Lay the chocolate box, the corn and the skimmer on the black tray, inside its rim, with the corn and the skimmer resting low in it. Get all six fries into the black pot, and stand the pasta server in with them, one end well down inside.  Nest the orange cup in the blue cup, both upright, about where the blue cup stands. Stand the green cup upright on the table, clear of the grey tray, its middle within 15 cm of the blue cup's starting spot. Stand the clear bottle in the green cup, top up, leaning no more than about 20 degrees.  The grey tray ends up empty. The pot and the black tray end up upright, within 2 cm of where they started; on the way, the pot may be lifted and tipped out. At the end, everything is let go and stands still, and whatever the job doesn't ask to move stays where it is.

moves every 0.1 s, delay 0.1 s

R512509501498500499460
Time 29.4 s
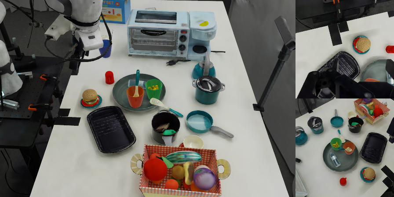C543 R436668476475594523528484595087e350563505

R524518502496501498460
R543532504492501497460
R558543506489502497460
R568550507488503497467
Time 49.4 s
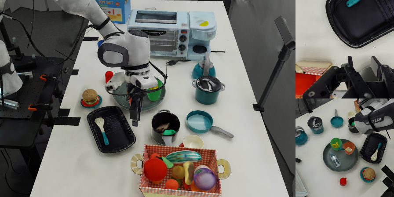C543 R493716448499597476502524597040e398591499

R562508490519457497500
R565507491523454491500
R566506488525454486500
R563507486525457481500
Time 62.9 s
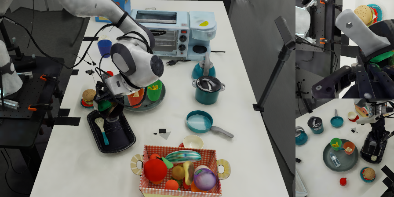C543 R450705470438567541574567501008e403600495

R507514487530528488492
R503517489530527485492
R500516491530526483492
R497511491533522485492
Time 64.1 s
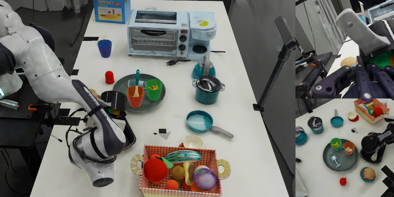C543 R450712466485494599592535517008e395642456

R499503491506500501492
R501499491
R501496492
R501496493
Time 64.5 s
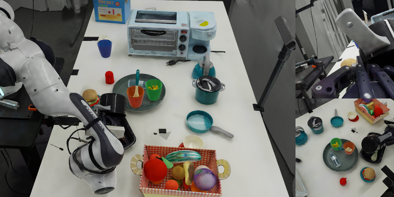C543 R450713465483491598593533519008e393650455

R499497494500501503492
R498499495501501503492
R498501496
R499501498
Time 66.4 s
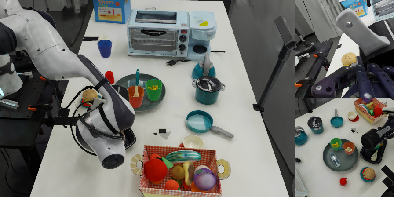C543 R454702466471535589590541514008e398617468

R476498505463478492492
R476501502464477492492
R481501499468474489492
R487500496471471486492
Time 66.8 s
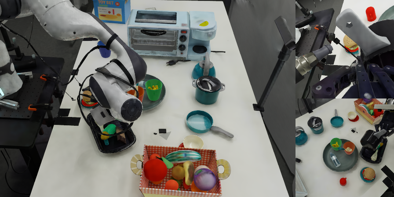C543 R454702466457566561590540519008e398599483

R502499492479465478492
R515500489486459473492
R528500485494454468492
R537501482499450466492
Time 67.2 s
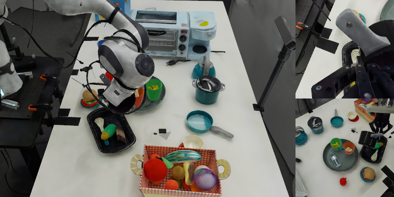C543 R464701465461586534586520548008e396591492

R543503481501447465492
R546504480502446465492
R548507481502445466492
R549509481502445466492
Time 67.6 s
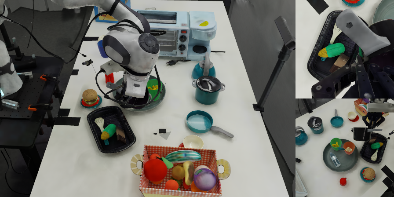C543 R481702461479595523559494580008e395590493

R550512480501445465492
R552516481501445465492
R554519483501445465492
R557520484502445464492
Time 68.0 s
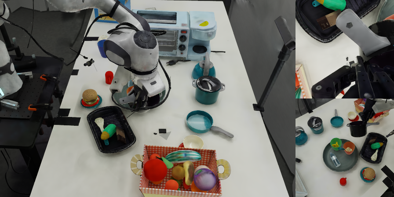C543 R498705457503598520506480598008e396593488

R561520484502446464492
R564519482502447463492
R564519482501450465492
R563519482501453466492
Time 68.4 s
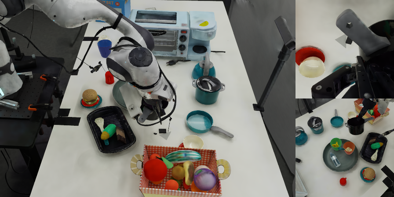C543 R516710454525591533446485583008e399605478

R553525483500463472492
R542530485501470478492
R527533486500480485492
R518534486500487490492
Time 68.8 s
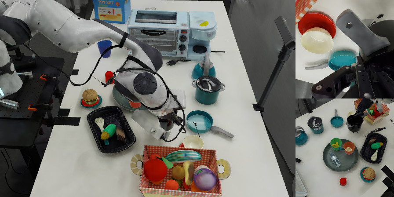C543 R526718449532585542425495566007e402621470

R511529485499492493492
R507523485499494495492
R505513489498494496492
R504507493498494496492
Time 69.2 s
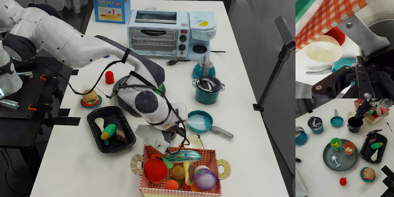C543 R527725446533584543424497565007e404630469

R503502497498494497492
R502501499498494497492
R501502500498494498492
R501502500497494498492
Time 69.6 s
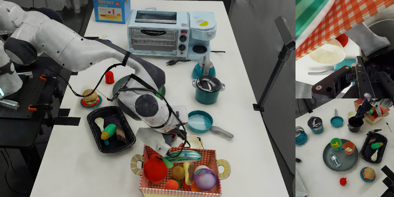C543 R528725445534583544424497564008e404632469

R500503500498496498536
R500503499498497499536
R499503499498498500535
R499502499498499500526
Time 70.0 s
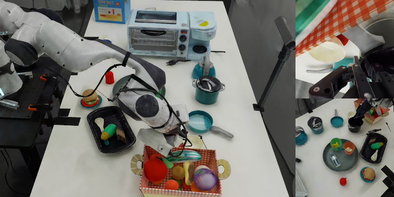C543 R528725445534583544421500562026e404633469

R499501499499500500518
R499501500500500500509
R500500500
hold
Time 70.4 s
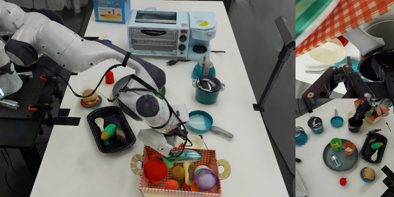C543 R528726445534584543421500561044e404633469

hold
hold
hold
hold
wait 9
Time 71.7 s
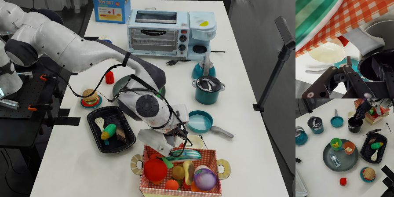C543 R528725445534583544421500561044e404632469

R500487500
R500474500
R494458508499499501500
R488446517499497502500
R472450541498492503500
R457458561497488505500
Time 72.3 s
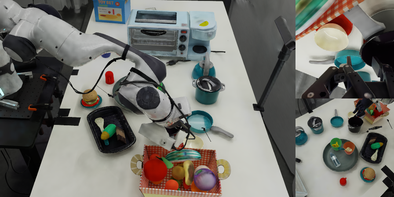C543 R530714448535583543419503559044e403624470

R445467574496486505500
R438474577495484505500
R433477577494484505500
R431478574493484504500
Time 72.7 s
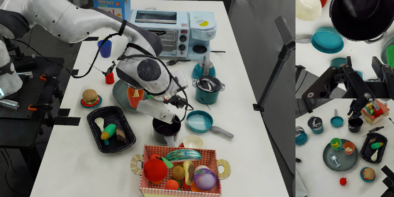C543 R519704474524585548410501544044e397604476

R431477572492485503500
R432477570492485503500
R433486569492485503500
R434496568492485502500
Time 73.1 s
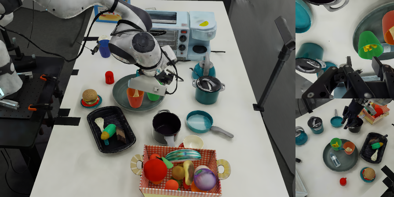C543 R505698498514587547404500528044e390589484

R440508560492486502500
R445517553493488501500
R455517537494491501500
R464514524495493500500
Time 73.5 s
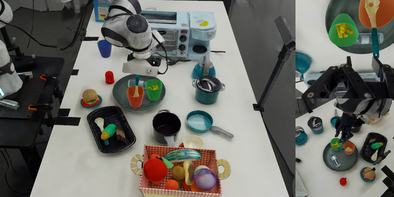C543 R493701515507589545401499516044e387583490

R474507508495496500500
R482502498496498500500
R487499493496500499500
R489498492497500499500
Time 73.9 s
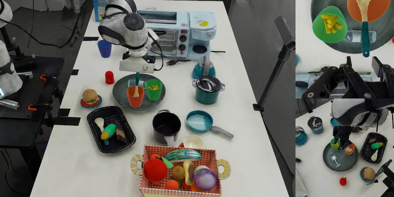C543 R490703519504590544401499512044e386581492

R489498493
R489499493
R490498493
R493498495
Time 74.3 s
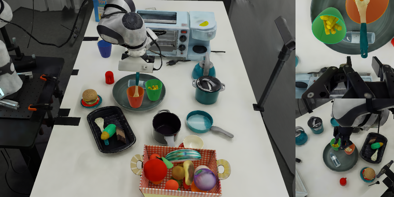C543 R488703518505590543401500511044e385580493

R496499498
hold
hold
R502501502
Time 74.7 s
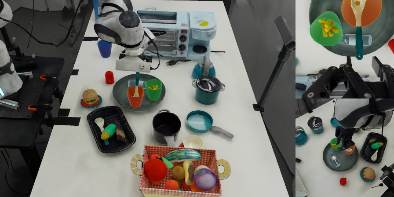C543 R486703517505591541401500512044e383579494

R503501502
R503500502
R503500502
R503500502
R503501501
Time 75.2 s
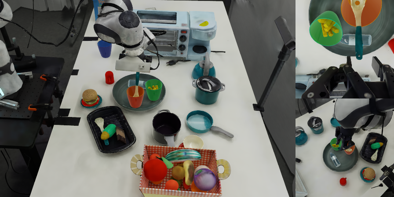C543 R486703517505591542401500512044e383579494

R502501501
R502501501
R502501500
R502501500
R502501500
R502500500
R502500500
R502500500
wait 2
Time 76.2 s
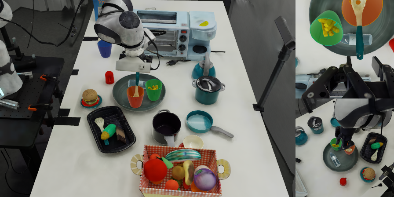C543 R487703517505591542401500512044e384579494

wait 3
R499508499
R499516498
R499525497
R499532496
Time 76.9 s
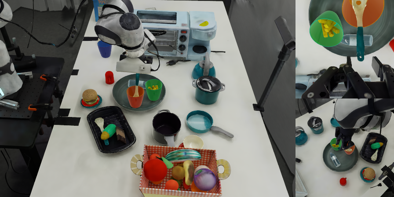C543 R487706517505590542401500512044e385581493

R499530496
R499525496
R500515497
R501506498
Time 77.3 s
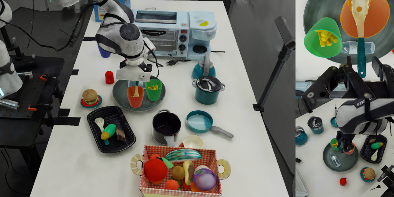C543 R486714516505590543401500512044e388584491

R501500498
R501498498
R500499498
hold
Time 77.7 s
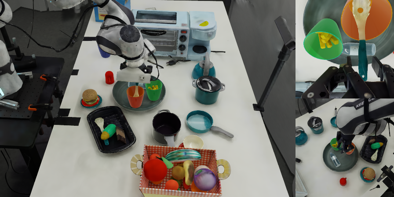C543 R487714516505590543401500512044e389584491

R499500498499500500460
R498500498499500500460
R498500498499500501460
R498500499499500501468
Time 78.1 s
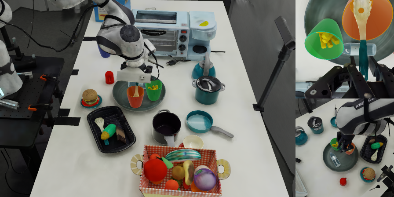C543 R487714516506590543401500512022e389584491

R498500499499501501477
R498499500499501501481
R498499500500501501481
R499499500500501501481
hold
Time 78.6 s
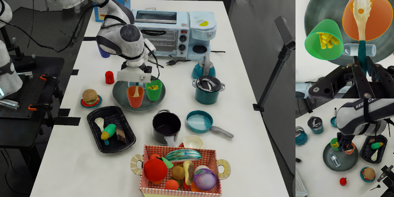C543 R487714516505590542401500512019e389584491

hold
hold
hold
R499483503
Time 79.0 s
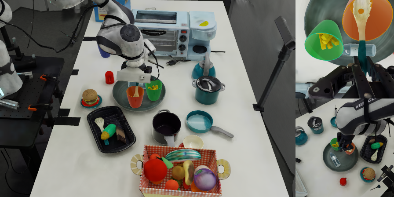C543 R487714516505591542401500513019e388583491

R499467506
R499448510
R500435513
R500440513
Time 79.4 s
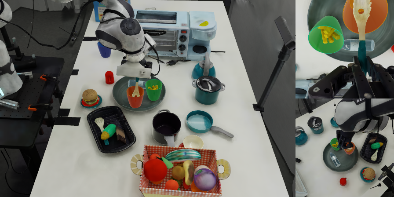C543 R488702517505591541401500512019e384579494

R499450512
R498471509
R499487508
R500497507504500500490
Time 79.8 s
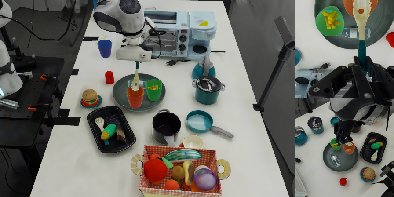C543 R487691518505592539401501512019e379575497

R500501507504500500490
R500501507504501500490
R500501507504501500490
R500501506503500500490
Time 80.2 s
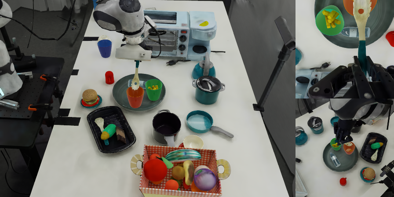C543 R487691519505591540401500513019e379575498

R500501504
R500501502
hold
hold
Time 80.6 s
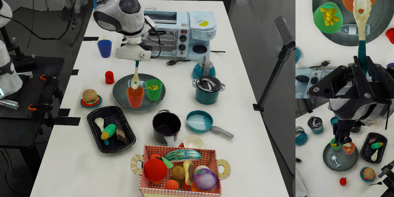C543 R487692520505591542401500513019e379575498

hold
hold
hold
hold
